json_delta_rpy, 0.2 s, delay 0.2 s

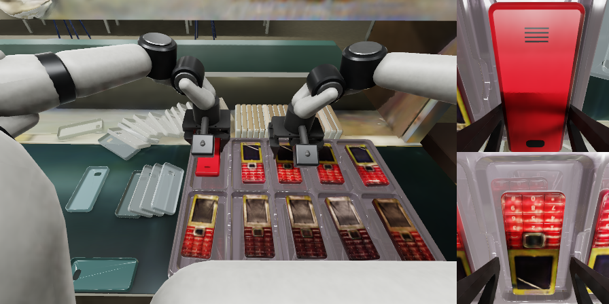R 438 -84 105, 1 0 -100, 3 100 0, 66. L 459 108 109, 0 0 -100, 2 100 0, 55. Base. Camera 63 61 500, 70 0 -72, 0 -100 0

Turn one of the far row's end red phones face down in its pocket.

{"right": {"position": {"x": -0.6, "y": -0.2, "z": -8.5}, "rotation": {"roll": 0.1, "pitch": 0.1, "yaw": -0.1}, "grip": 0.74}, "left": {"position": {"x": -0.9, "y": 1.4, "z": -10.7}, "grip": 0.50}}
